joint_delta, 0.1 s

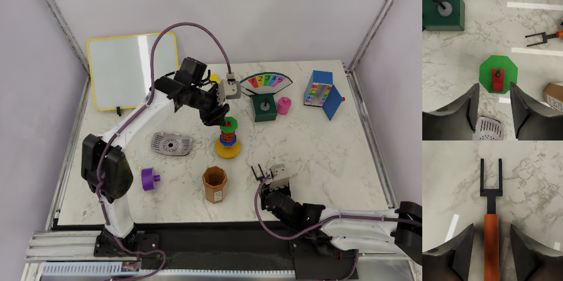R joints 65 56 5 8 40 30, 175 -151 22, 82 25 -51, 29 -96 0, 46. L joints -31 106 98 -44 36 41, 353 -4 209, 11 -76 -64, -99 -12 -3, 38. Camera -165 11 963, 50 3 -87, 0 -100 -3

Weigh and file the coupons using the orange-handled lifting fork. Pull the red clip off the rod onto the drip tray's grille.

R498516495525499498499 L498504485510501497499
